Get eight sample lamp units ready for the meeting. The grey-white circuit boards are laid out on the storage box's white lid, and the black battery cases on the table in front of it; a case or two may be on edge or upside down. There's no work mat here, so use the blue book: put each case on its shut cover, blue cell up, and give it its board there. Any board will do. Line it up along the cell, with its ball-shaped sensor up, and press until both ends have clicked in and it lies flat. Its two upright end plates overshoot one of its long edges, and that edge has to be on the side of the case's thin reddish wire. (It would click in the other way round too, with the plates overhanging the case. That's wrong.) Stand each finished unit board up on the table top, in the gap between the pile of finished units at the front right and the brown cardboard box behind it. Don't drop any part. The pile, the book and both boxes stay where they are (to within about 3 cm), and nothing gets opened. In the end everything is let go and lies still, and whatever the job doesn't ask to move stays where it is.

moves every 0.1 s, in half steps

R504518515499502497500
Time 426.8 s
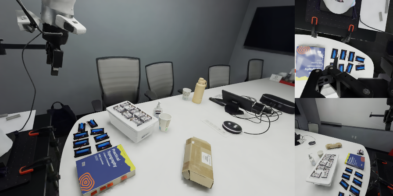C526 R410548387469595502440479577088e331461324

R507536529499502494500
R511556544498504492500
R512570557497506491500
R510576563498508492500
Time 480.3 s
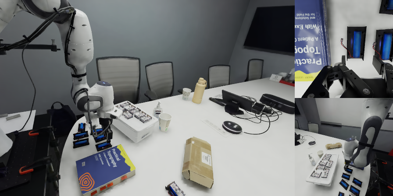C526 R453654413500600500449500586061e417489387

hold
R502522501
R505538503
R505540503
R507550505
R510554507
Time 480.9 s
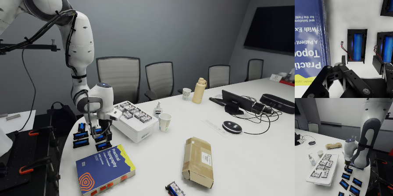C526 R452656412499600499449501586061e417490388

R512554508
R513552509
R513544509
R515542510
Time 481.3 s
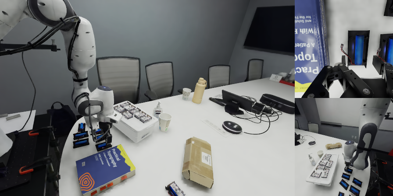C526 R452660412498600498449501586061e419494389

R515540510
R513538509
R513532509
R512526508
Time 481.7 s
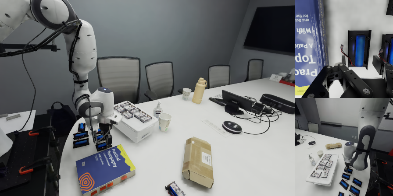C526 R452663412498600498449501586061e420496390

R510522507
R508518506
R507518505
R507518505
R507520505
R507520505
R507520505
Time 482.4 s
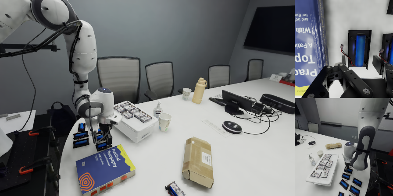C526 R453663412499600498449501586061e420496390

R507518505
R507514505
R505508506
R503504507
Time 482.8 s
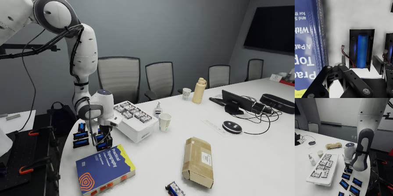C526 R453665412500600499449501586061e421498390

R501500506
R499498502
R498496499
R498496499
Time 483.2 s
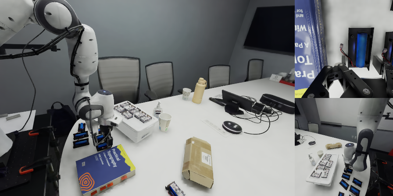C526 R453665413500600500449500586061e421499390

R498496499
R498496499
R498496499
R498496499
R498496499
R498496499
R498496499500500500460
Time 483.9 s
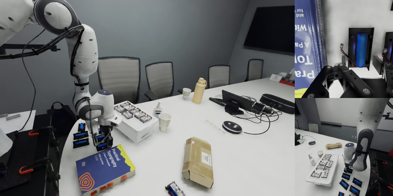C526 R453665413500600500448500586059e421499390

R498496499500500500460
R498496499500500500460
R498496499500500500460
R499472497500500500460
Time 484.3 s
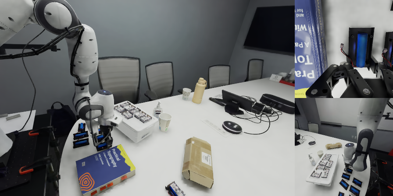C526 R454665413500600500448500586043e421498390

R499446497500500500460
R503422488500510500460
R506404477499520502490
R510406461498534503490
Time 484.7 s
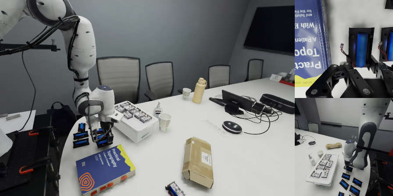C526 R455657412501600500452500588043e419492387

R514414451498546503490
R516434445498554503490
R516452441499558502490
R518468442497560501490
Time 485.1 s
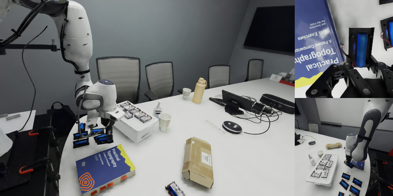C526 R459648405500600501474499597043e416484382

R518478442496562502490
R521486444496562502490
R525488447499562502490
R526490448499562502490
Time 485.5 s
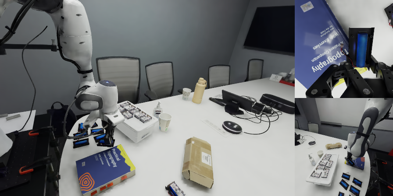C526 R462647397500600500503500600043e416482379

R527492446499562502490
R526494448499562502490
R529496450499562502490
R532498454499562502490
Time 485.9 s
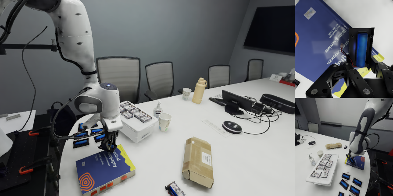C526 R465646388500600500531500595043e418482377

R536500454499562502490
R538506456499560502490
R538510458499556502490
R533514469499546502490
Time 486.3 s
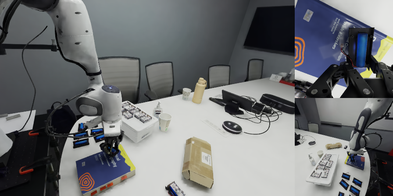C526 R469646381500600500555500583043e419482375

R527524478499536502490
R522532486499528502490
R518536491499522502490
R519538494499518502490
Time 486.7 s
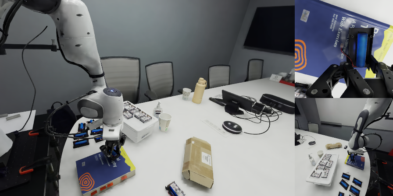C526 R471648378499600500565500576043e420484374

R519534496499516502490
R516534499500512500490
R511532502500510500490
R508532503500508500490
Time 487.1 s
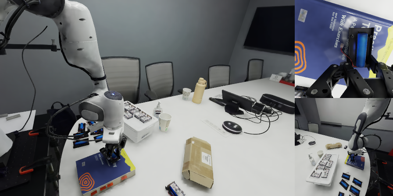C526 R471651377498600500567501574043e422486374

R511526505498508499490
R514522505499506497490
R515516506499506497490
R515514506499506497490
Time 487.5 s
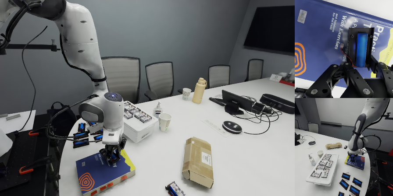C526 R470652377498600500567501574043e423487374

R515514506499506497490
R514514505499506497490
R512514503499506497490
R508512503
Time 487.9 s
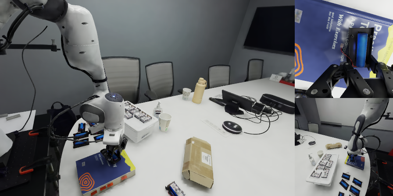C526 R472653377499600500569501573043e424488374

R504508501
hold
hold
R500496500
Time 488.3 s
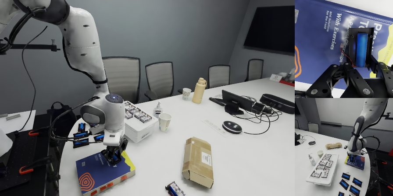C526 R472654378499600500570501572043e424490375

R500496500
R500496500
R500496500
R498496499
R497496501
R497496501
R497496501
R497494501500498500518
R497494501500498500518
R497494501500498500518
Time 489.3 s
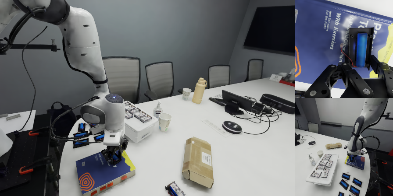C526 R472654378499600500570500572053e424490374

R497494501500498500511
R497472501
R496452499
R498428506
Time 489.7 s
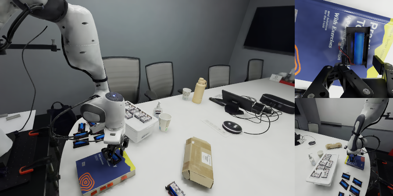C526 R474651378501600501570499572060e423487374

R499412509
R503408524
R506410533
R512422547
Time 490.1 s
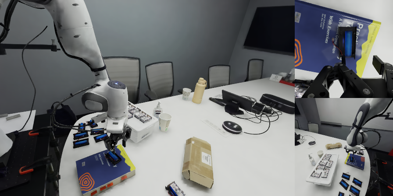C526 R476639383501600502569498572060e415479376

R517434553495502504500
R524450557495502504500
R532462563495502504500
R540472566495500504528
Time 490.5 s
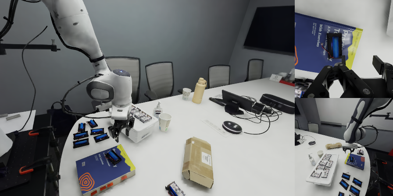C526 R479630393501600502570498572062e409475379

R547480566493500503528
R550482566493500503525
R552488565493500503517
R554494566492500502508
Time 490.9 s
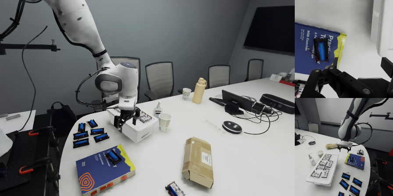C526 R484625405500600504570497572089e408476382

R557498566492500502500
R559500567489500502500
R559500567489502502500
R560500568489502502500
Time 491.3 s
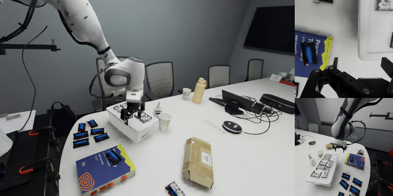C526 R489622415499600504570497572089e408478385

R560500568490500500500
R561500566490500500500
R560502565488500499500
R560502568488500499500
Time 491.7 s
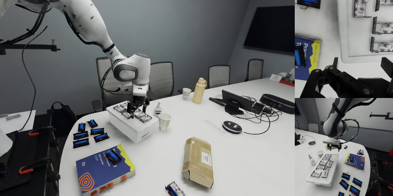C526 R497618428499600505570497571089e409482389

R560504568488500499500
R559510567488500499500
R554514559488500499500
R549518548488500499500
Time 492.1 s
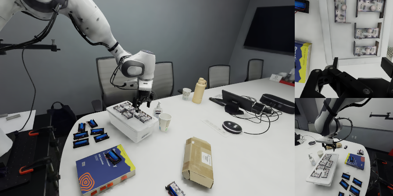C526 R503616439499600505570497571089e412488393

R541530535488500499500
R534538525488500499500
R528542516488500499500
R523542513488500499500
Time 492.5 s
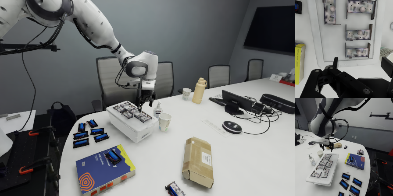C526 R506618443499600504570497571089e414493395

R519538511488500499500
R517534507490500500500
R514534505490500500500
R510536500490500500500
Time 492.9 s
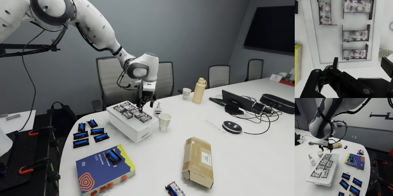C526 R508620445499600504570498571089e415496397

R509534497490500500500
R508530496490500500500
R508524496490500500500
R506520495493500500500
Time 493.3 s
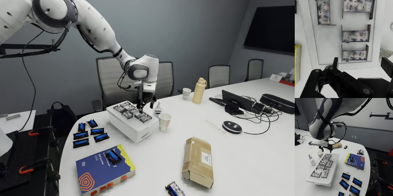C526 R508622445499600503570498571089e415498397

R506518495493500500500
R506518495493500500500
R506518495493500500500
R506514495493500500500
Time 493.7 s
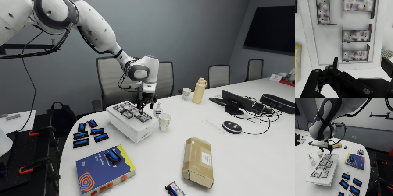C526 R508624445499600501570500571089e416499398

R505508496
R504502498
hold
R498496499
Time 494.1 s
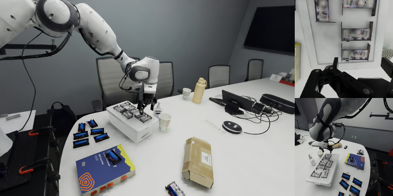C526 R509625445499600499570501571089e416501398

R496496499
R496498499
R496498499
R496498499
R496498499
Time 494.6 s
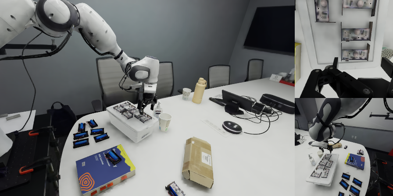C526 R509625445499600499570501571089e416501399

R497498498
R497498498
R497498498
R502516497
R507532497
R507534497
R508542498
R513542502
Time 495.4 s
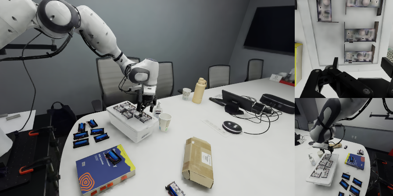C526 R508628444498600498570503571089e416502399

R517540507
R519536511507500497500
R519532511507500497500
R520530514507500497500
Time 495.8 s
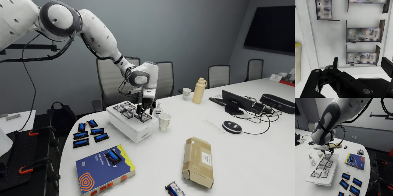C526 R508632442498600496570504571089e417505400

R518526517507500497500
R515520517508500498500
R513514516509500497500
R509508516509500497500
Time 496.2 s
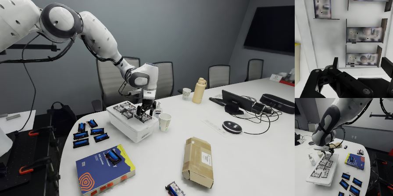C526 R508634442499600496570504571089e418506400

R505506513508500498500
R501506513508500498500
R501508513508500498500
R501508513508500498500
R501506513508500498500
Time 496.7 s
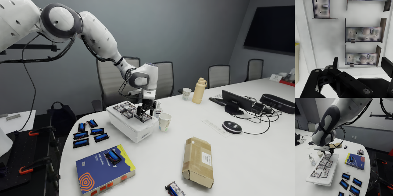C526 R509634442499600496570503571089e418506400

R501506513507500500500
R501506513507500500500
R500506510507502500500
R503504507507502500500
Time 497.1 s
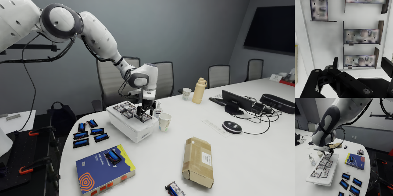C526 R508634444500600498571502571089e418506400

R502504501
hold
hold
hold
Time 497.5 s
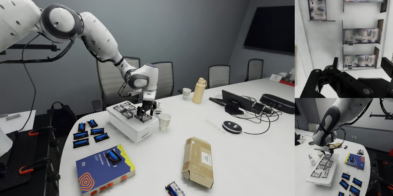C526 R509635444499600500571500570089e419506399

hold
hold
hold
hold
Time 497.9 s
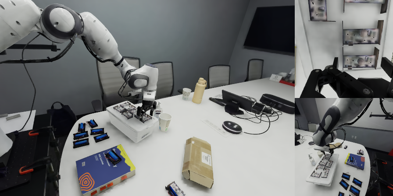C526 R509635444499600500571500571089e418506399

R500498500498500499460
R500496500498500499460
R500496500498500499460
R500496500498500499460
